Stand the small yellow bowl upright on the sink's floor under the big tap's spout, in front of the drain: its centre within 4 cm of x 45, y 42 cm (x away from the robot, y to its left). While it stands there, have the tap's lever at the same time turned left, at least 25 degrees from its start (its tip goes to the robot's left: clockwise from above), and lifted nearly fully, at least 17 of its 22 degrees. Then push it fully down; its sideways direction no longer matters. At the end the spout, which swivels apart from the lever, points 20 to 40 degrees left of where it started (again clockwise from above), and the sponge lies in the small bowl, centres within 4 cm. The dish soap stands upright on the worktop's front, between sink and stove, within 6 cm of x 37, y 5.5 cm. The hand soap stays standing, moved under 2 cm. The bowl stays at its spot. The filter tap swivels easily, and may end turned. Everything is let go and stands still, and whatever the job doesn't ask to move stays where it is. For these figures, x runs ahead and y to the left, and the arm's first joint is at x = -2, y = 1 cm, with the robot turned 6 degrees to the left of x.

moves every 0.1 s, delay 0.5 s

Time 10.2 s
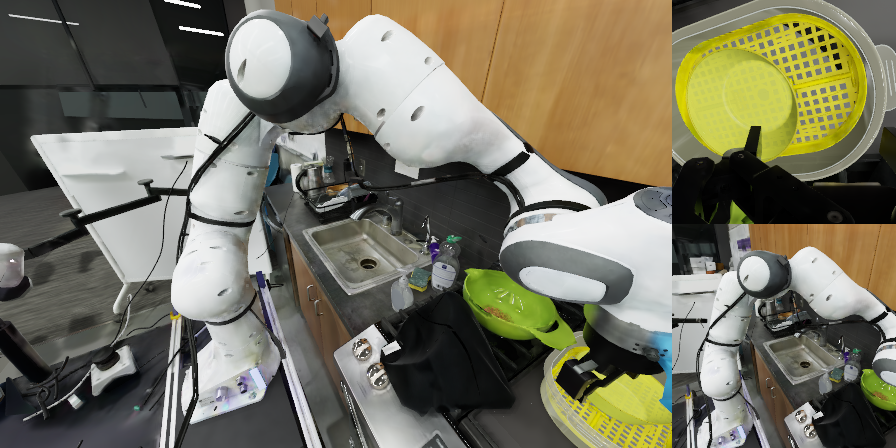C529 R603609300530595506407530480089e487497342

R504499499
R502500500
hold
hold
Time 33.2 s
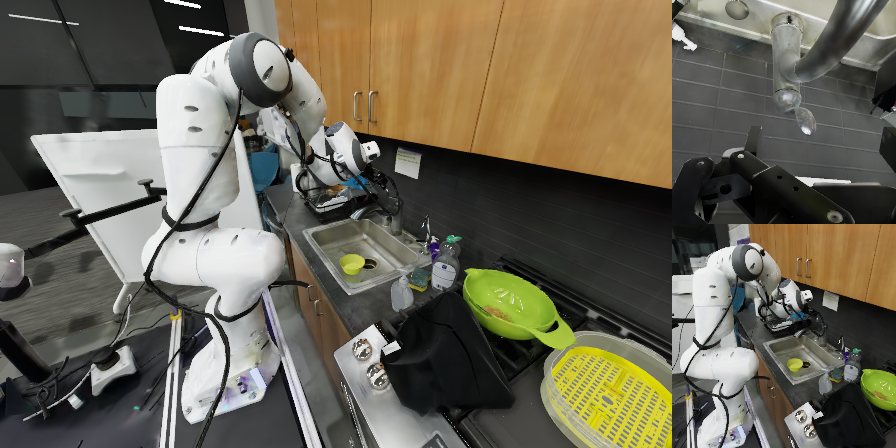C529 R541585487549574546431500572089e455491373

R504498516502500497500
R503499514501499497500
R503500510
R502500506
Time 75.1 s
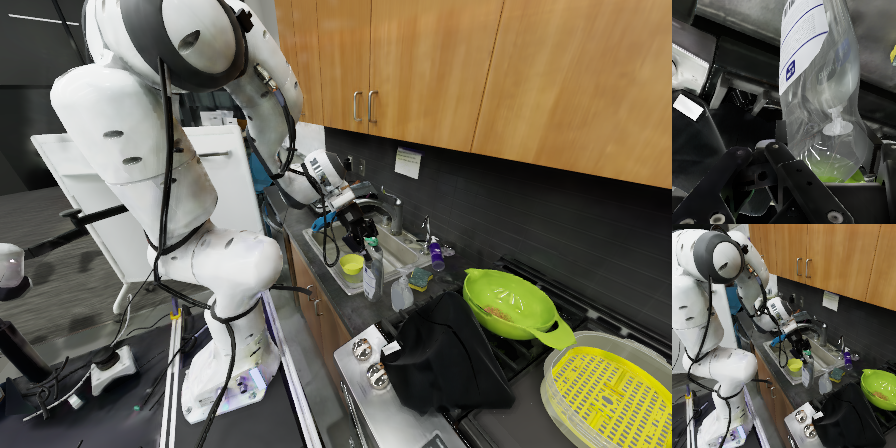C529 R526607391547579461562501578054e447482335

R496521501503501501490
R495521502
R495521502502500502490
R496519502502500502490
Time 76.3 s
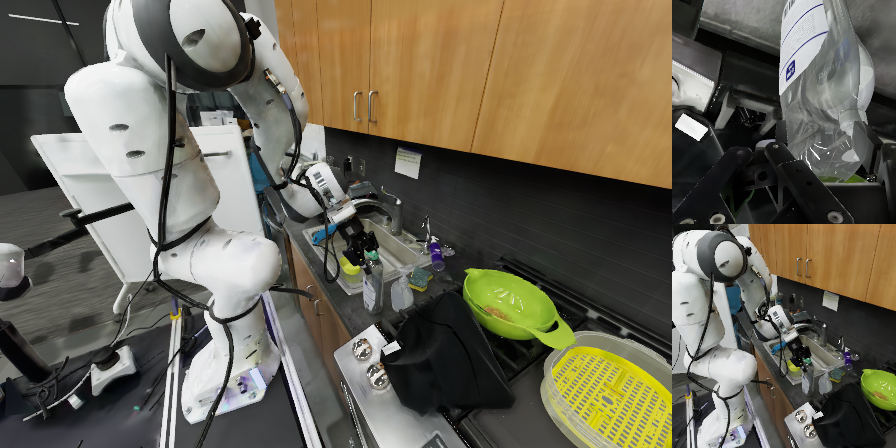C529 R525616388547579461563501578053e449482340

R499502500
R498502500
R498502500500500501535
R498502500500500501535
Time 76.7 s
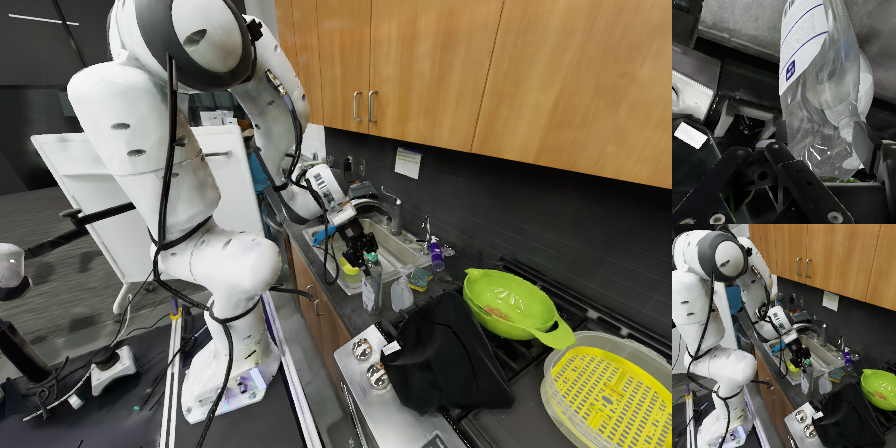C529 R525618388546581463563499577053e449482340

R498502500500500501535
R499501499500500501527
R501499500500500500518
R502497500500500500508
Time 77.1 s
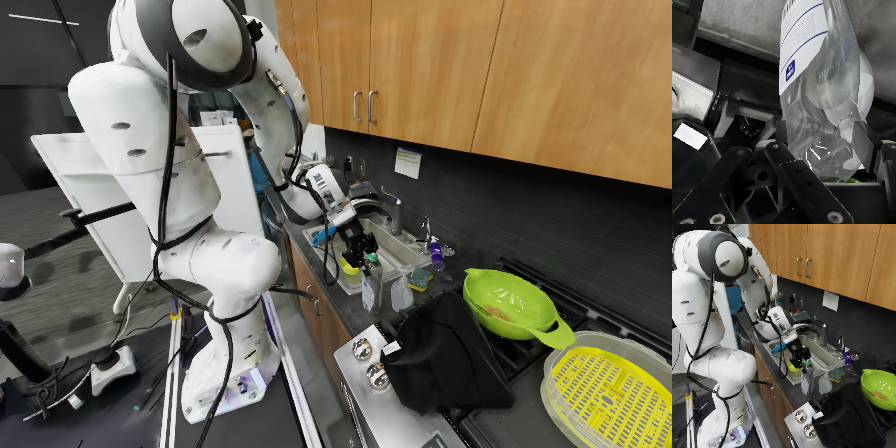C529 R525618388546581463563499577053e449482340

R502497500
R501497500
R501497500
R501497500
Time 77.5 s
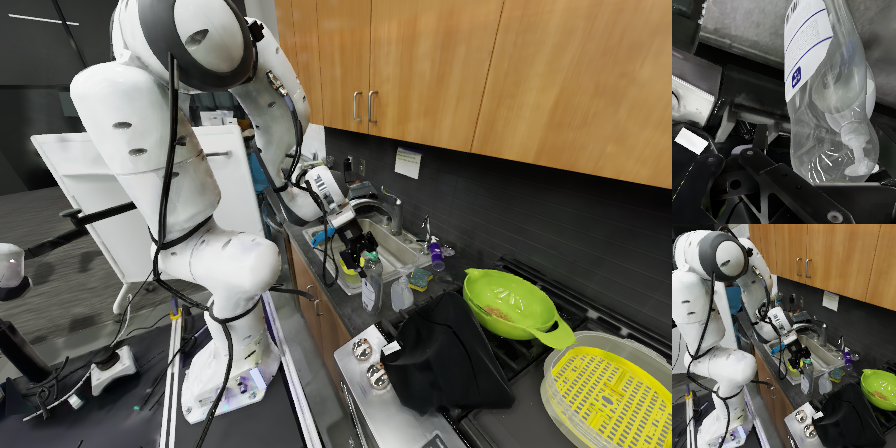C529 R524619388546581463563499578084e449482341

R501497500
R501497500
R501497500
R493484508
R484472516
R475461524
R469455528
R475464534500492505500
R483475538500486508500
R494490538500482510500
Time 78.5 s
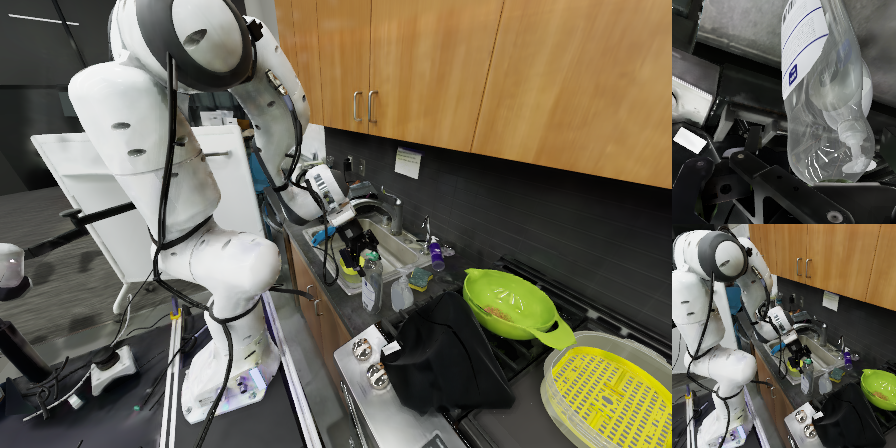C529 R524618389546581464563498577089e449482340

R501502538500480512500
R506511539501479513500
R509516540501478513500
R511519541501478513500
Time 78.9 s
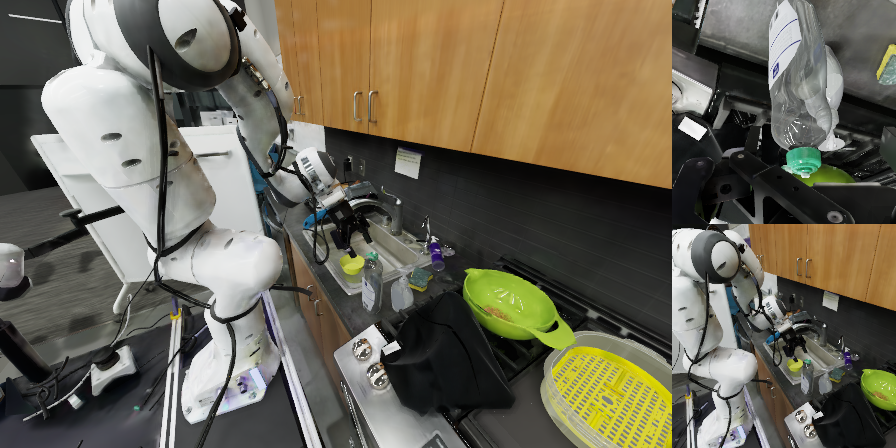C529 R518606399547582467560498580089e445482334

R512520542501478512500
R513521540500477512500
R515521538500477511500
R518522534499476511500
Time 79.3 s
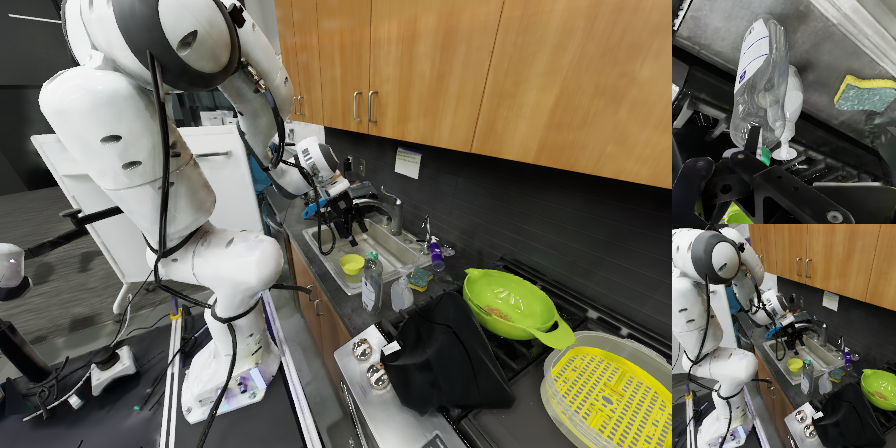C529 R518604410544587479543500590089e446482334

R521522531499476510500
R524523526498476509500
R527523523498476508500
R529524518498475507500
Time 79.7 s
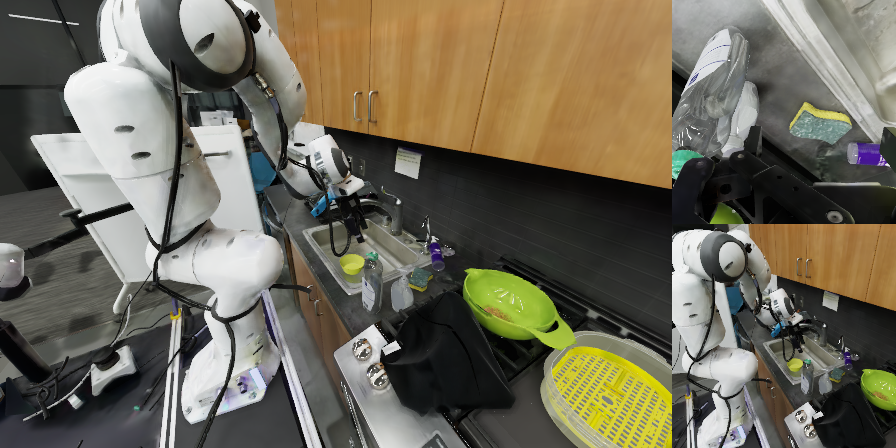C529 R522607420537592491521501598089e449482340

R532525515497475506500
R535526509497475505500
R538526506496475505500
R540527501496475504500
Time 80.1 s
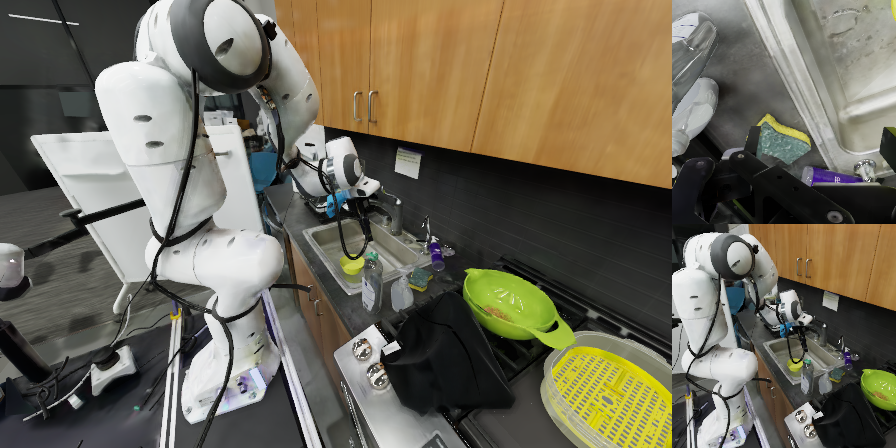C529 R527611428528596500497501600089e453483348

R541527500496475504500
R541528498496474504500
R540529496496474504500
R540531495495474505500
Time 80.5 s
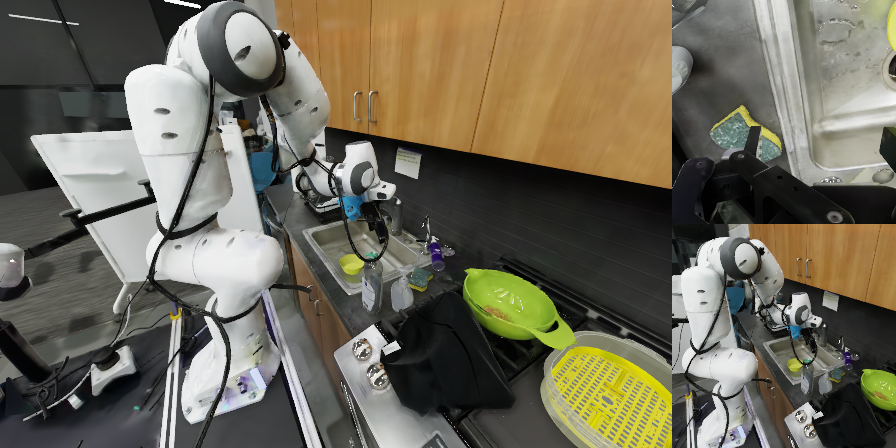C529 R535616430520598505473500596089e456486358

R538532495495475506500
R538534495495476506500
R537535496496477506500
R531533498497481506500
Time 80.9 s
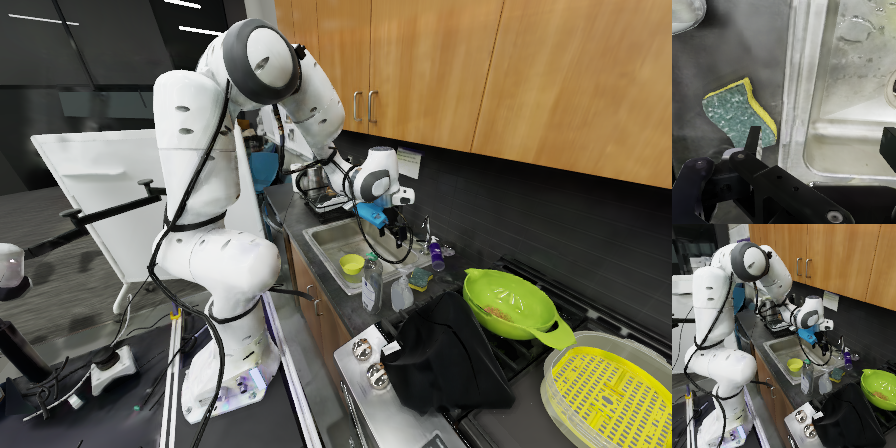C529 R548621428515599508450501586089e462490365

R525533499497485506500
R519531501498489505500
R514529502499492504500
R510527503499494504500
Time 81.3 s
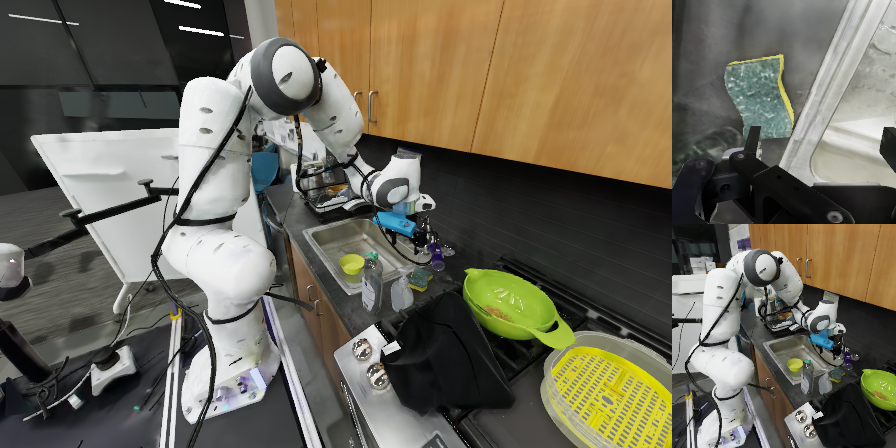C529 R560627423511599507430503571089e470495370

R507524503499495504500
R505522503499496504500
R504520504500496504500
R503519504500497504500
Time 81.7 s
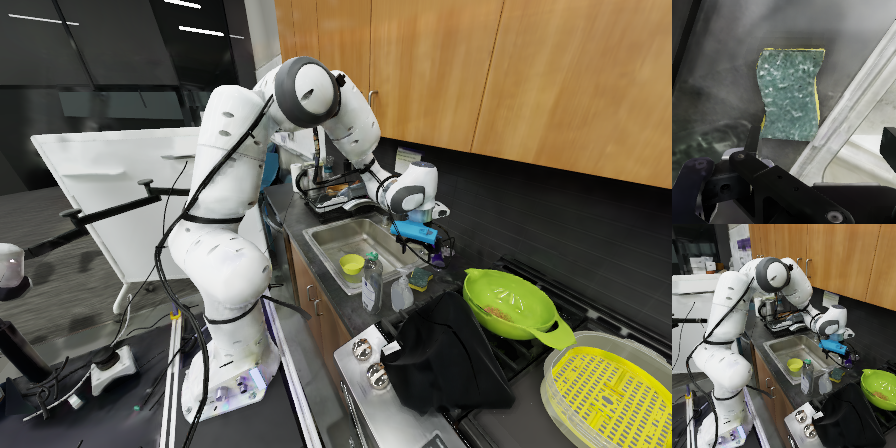C529 R569633420507600505420503560089e478500373

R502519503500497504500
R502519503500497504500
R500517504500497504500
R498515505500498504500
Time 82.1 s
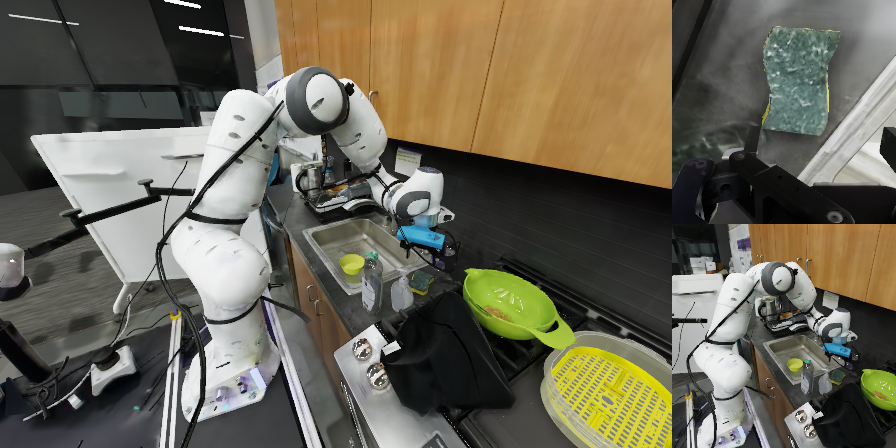C529 R573636419507600505418503557089e481503375

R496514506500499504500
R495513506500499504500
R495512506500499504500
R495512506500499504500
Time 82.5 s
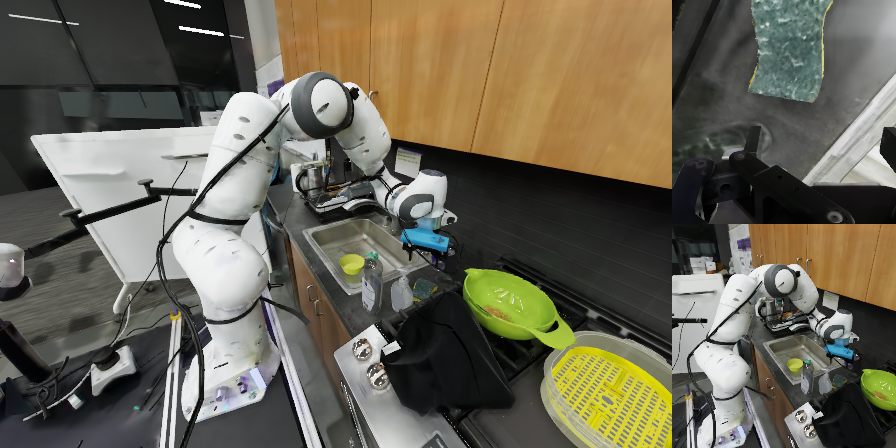C529 R575638418506600505416503555089e483505375

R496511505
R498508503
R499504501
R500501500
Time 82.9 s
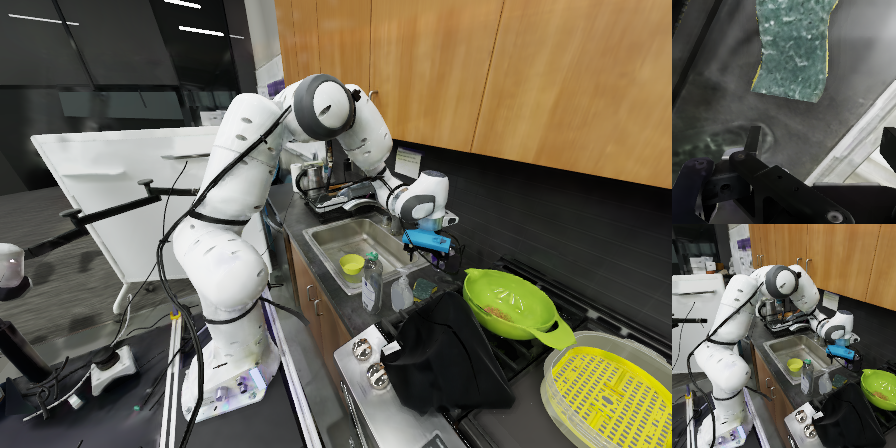C529 R575639418506600505416502554089e484506375

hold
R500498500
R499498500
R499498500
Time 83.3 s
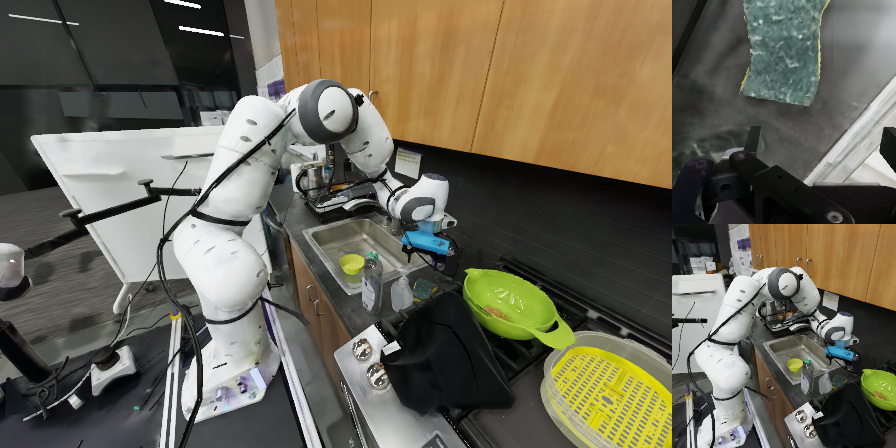C529 R574642420503600505415500553089e486507376

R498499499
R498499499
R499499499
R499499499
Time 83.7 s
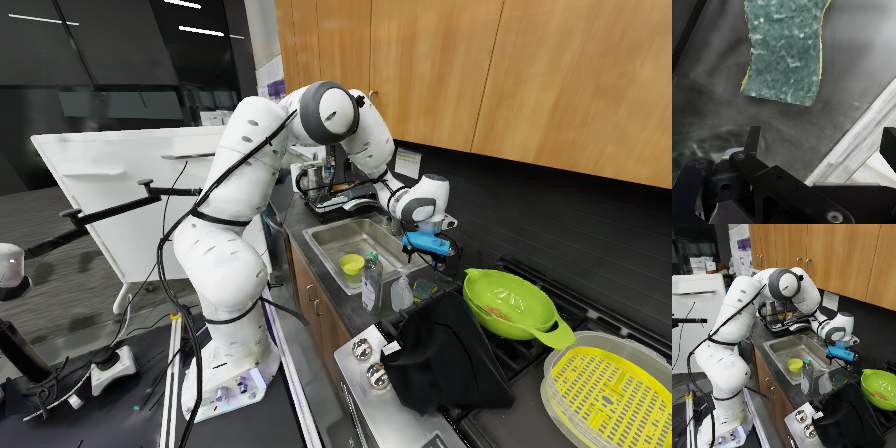C529 R575642420502600505415500553089e486508376

R499499499
R499499499
R499499499
R499499499
R498499499
R498499499
R498499499
R498499499
R498501491495501503500
R498503482491502506500
R501503483491502505500
R507503481489503504500
R509505482488503504500
R511507482487504504500
R513508488489503501500
R514510489489503500500
R513510490489502500500
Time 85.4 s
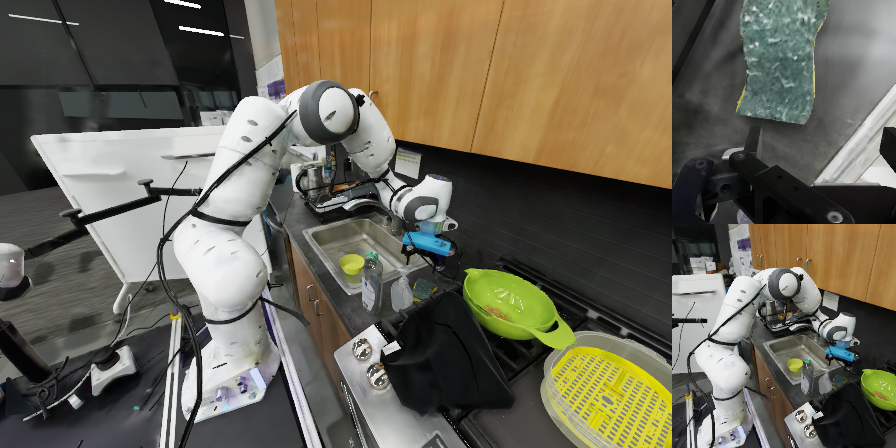C529 R572643416496600501415496553089e486508376

R512510489489502501500
R512509489489503501500
R513508488489503501500
R513508490489502500500
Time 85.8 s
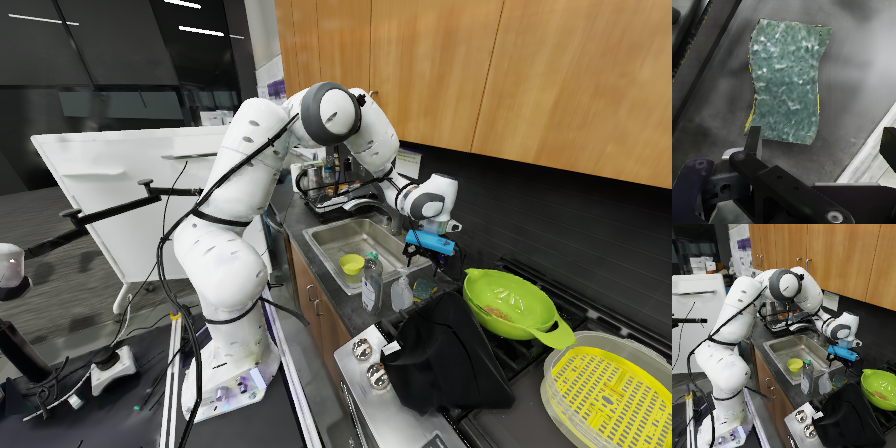C529 R571642412490599494417495555089e487509376

R514507493491502499500
R513507495492501497500
R513506497493501497500
R512506497494501497500
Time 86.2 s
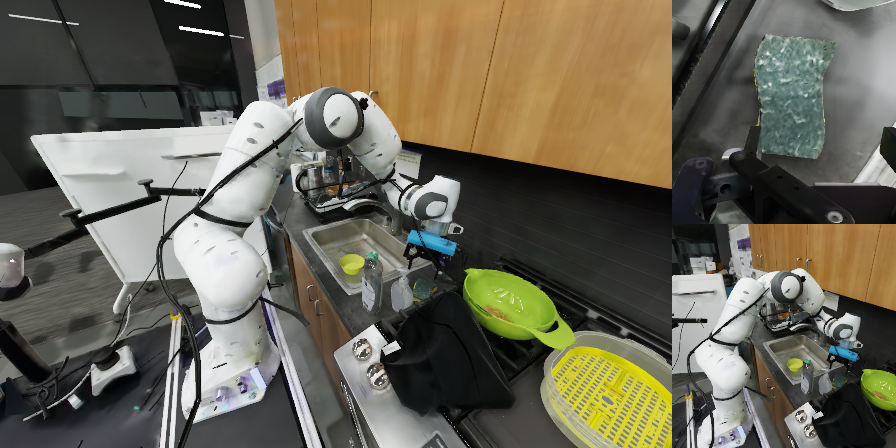C529 R571643409486598489417494556089e489511378

R512505497494501497500
R511505497494502497500
R509505498495501497500
R506504499497501498500
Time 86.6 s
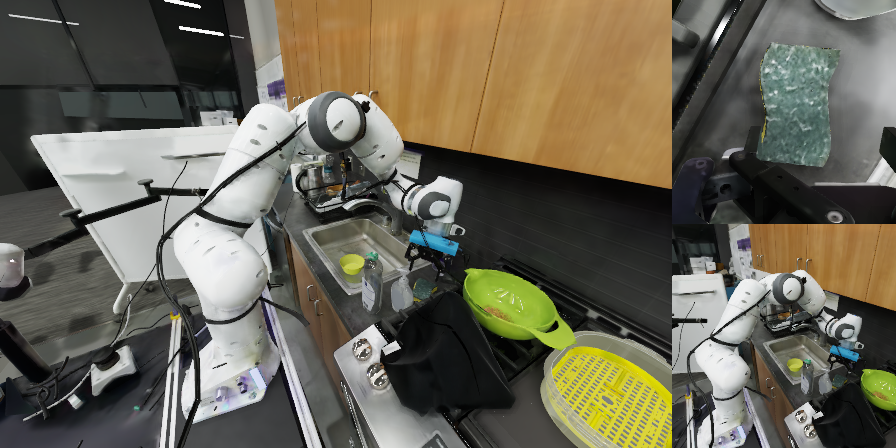C529 R571644408483598486418494557089e490513378

R504503500
R502500500
hold
R499498499
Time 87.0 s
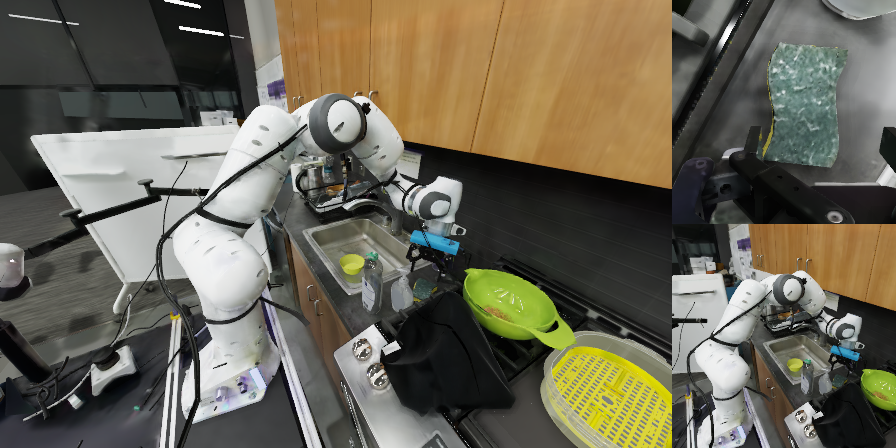C529 R573645407485597483418497557089e490514379

R498498499
R498499500
R498499500
R498499500
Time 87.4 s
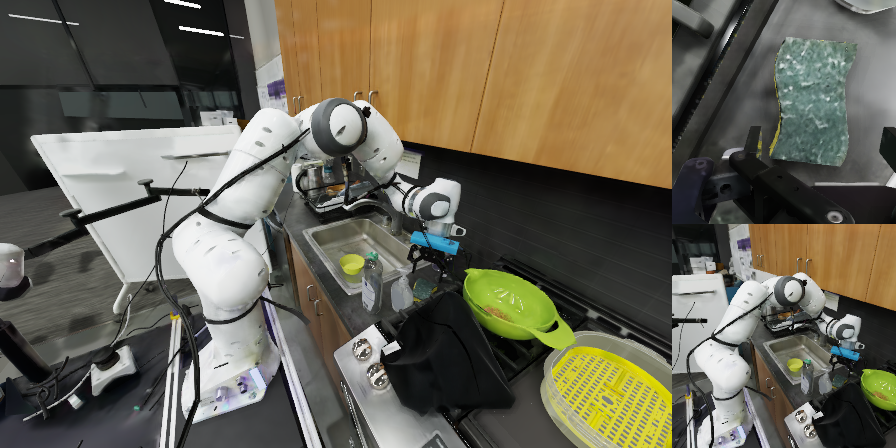C529 R574646407486597481418500558089e491516381

R498499500
R498499500
R498499500
R498499500
R498499500
R498499500
R498499500
R498499500
R498499500
R497507497
R495516495
R495524494
R497529494
R501529496
R503528497
R505523499
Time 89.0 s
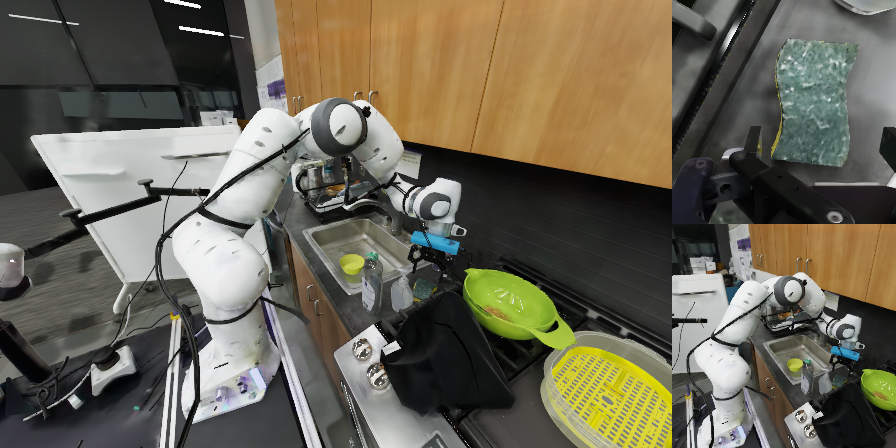C529 R574646406486597480419500558089e491516381

R507518501
R508514502501499498460
R508511502501499498460
R508510503501499498460
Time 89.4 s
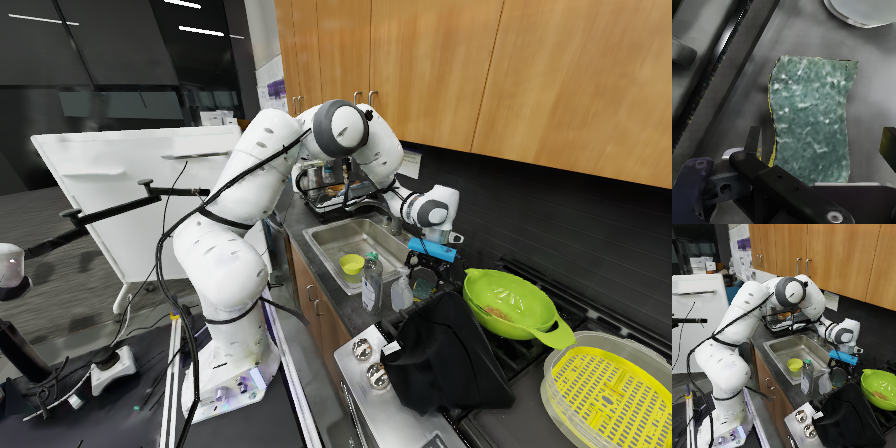C529 R571651404484597480419499559089e491516380

R508510503501499498460
R508510503501499498460
R507509502501499498460
R506507502501499499460
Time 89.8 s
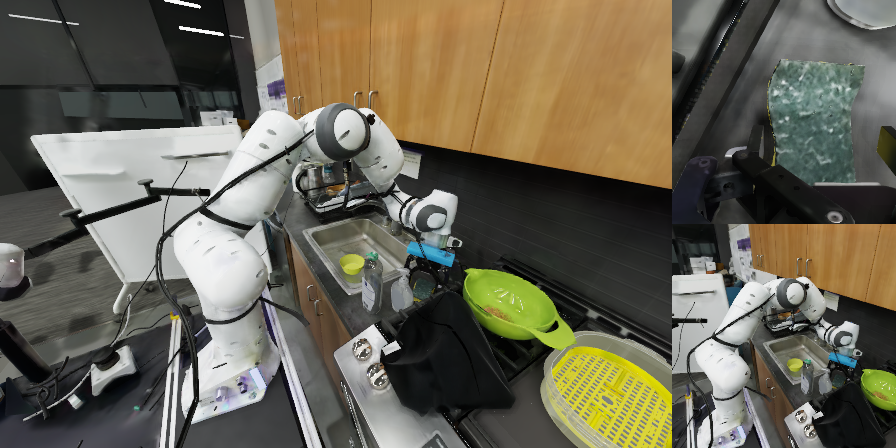C529 R570654403484597480419499559081e492518381

R506508499500500499465
R506508496500500499475
R505509495500500499485
R505509495500500499495
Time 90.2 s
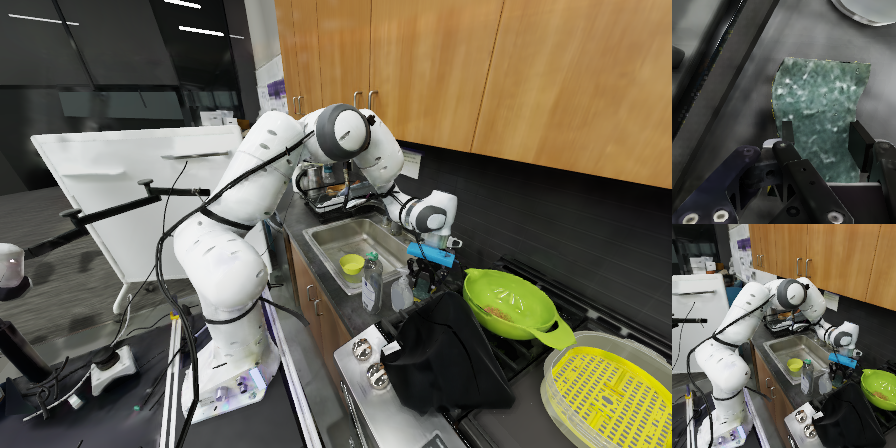C529 R571655404485597480419499558040e492518381

R504508496
R503508496
R503508496
R503508496
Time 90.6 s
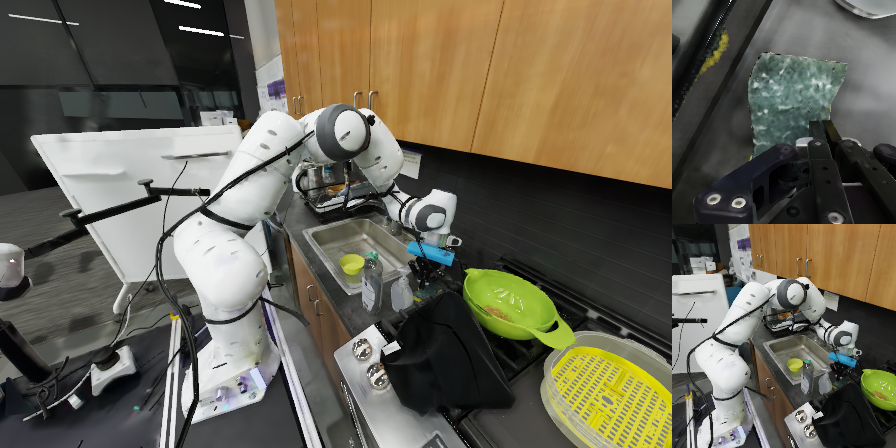C529 R571654405485597481418499558003e492518381

R503508496
R503508496
R503508496
R503496498
R503483499
R499471504
R493459509501500499500
R484450515502500498500
R473444519503500498500
R472455513
R474469505
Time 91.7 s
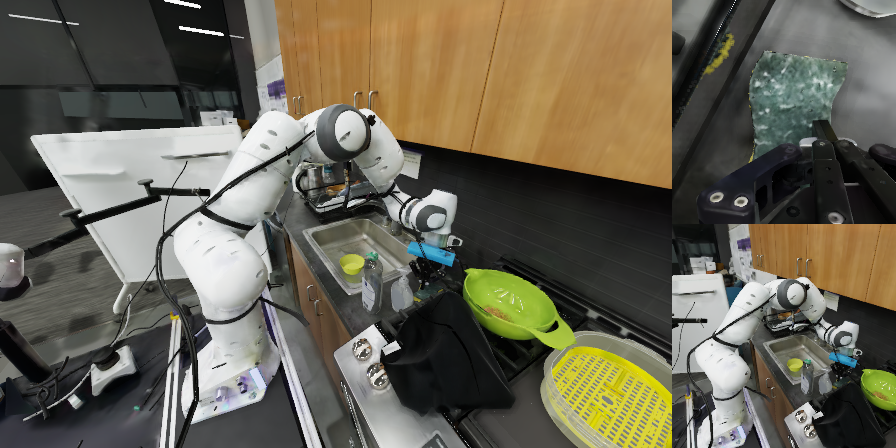C529 R572654405486597481419499558000e492517381

R480481497
R485489493
R488492493
R489491495
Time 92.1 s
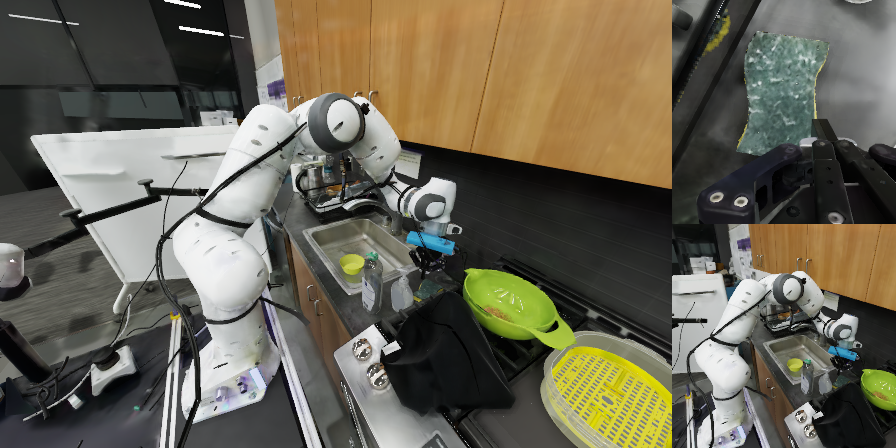C529 R572644411490598485418500557000e489513379

R491490497
R493491499
R495494500
R498497499
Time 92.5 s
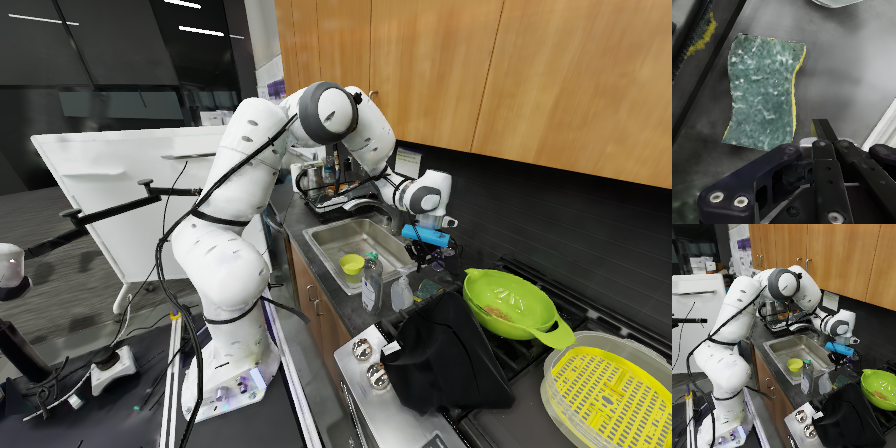C529 R569640412490599486418499557000e485508378

R500501499
R501502499
R502502500
R502502500
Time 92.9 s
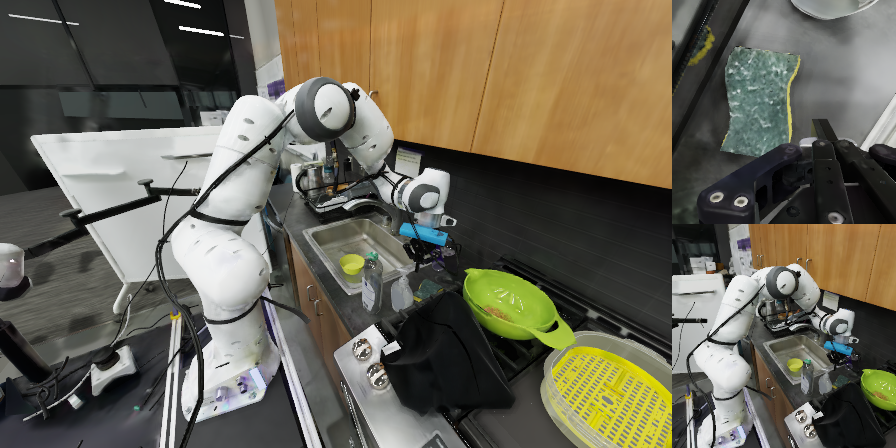C529 R567638411489598485418500558000e484507377

R503502500
R503502500
R503502500
R503502500
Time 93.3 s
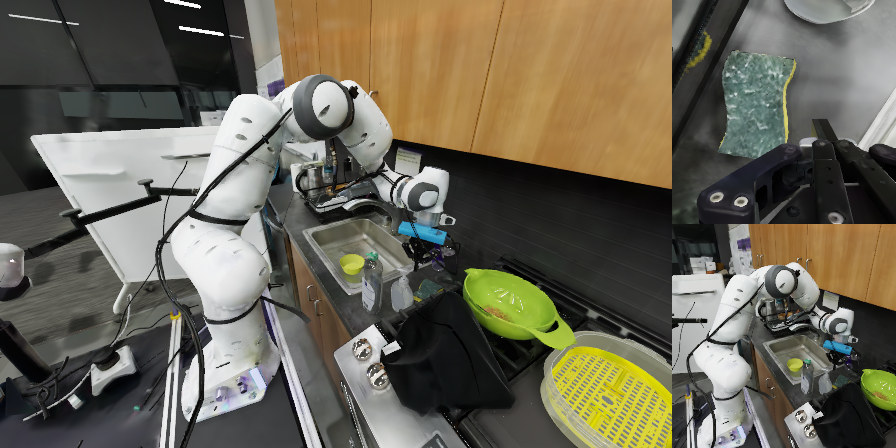C529 R566637411489598485419499558000e484506376

R503502500
R502502501
R502502501
R502502501
R502501501
R503501502
R503500502
R503500502
R502500501
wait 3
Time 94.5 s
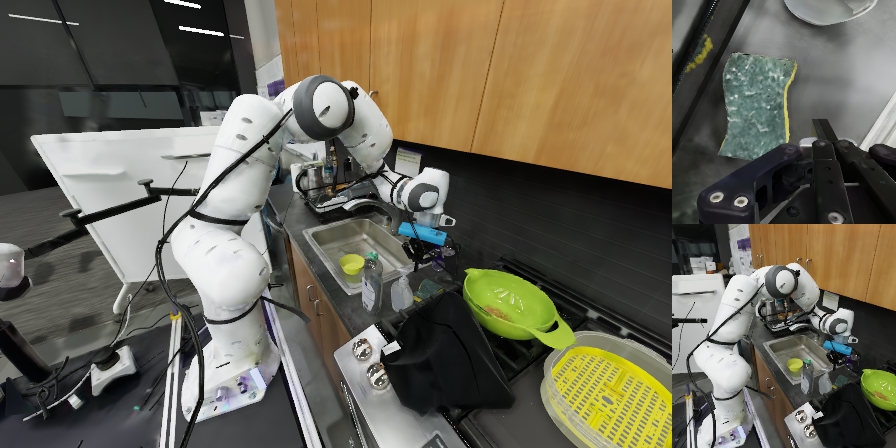C529 R566638411488598485419500558000e484506376

hold
R507505497498499498540
R514510494496499496540
R520514491495499494540
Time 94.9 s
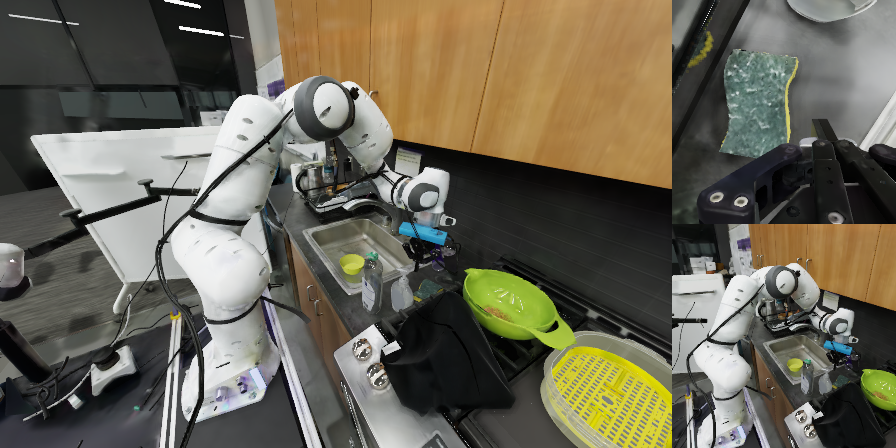C529 R566638411489598485419500558000e484506377

R523518491494499493540
R525519491494499492540
R525519491494499492540
R522519493495500493540
R518519495496500494538
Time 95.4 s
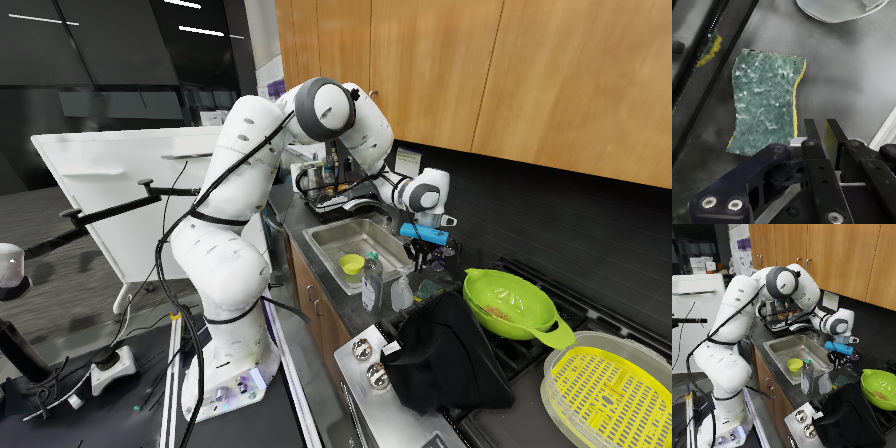C529 R568639409491598482418502557017e485507377

R512518497498500496528
R508518499499501497519
R505518499499501498509
R504518500
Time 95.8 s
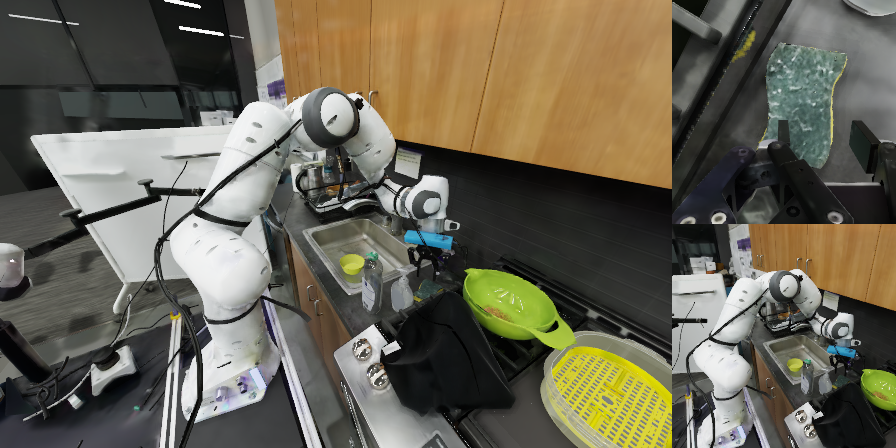C529 R575644406498597476417512555055e487512380

R503513500
R502512501
R502510501
R501507501
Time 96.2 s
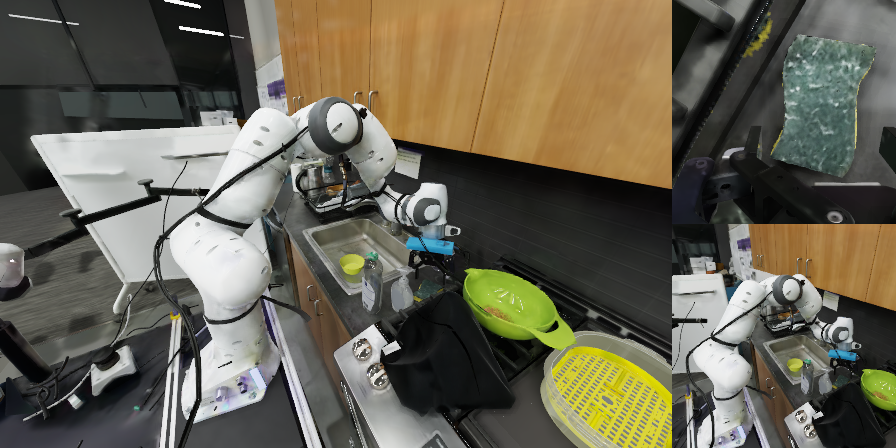C529 R578650405501596474417516554088e489516383

R501508501
R501509502
R501508502
R501509502
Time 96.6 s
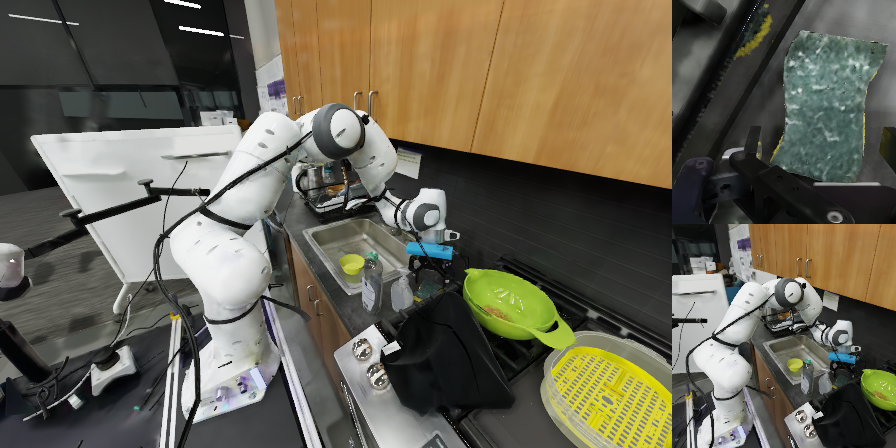C529 R579654404502596472417517554089e490518384

R500510502
R500508502
R500506503
R500504503
